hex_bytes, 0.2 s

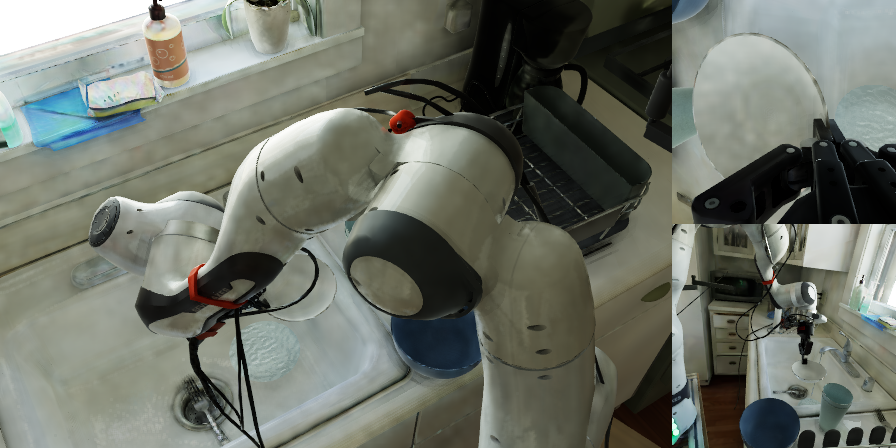R -124 967 691, 51 83 22, -72 56 -41, 3. Camera 1071, 0 74 67, 100 0 0

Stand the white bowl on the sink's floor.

8059158CD80E7F780FFFB
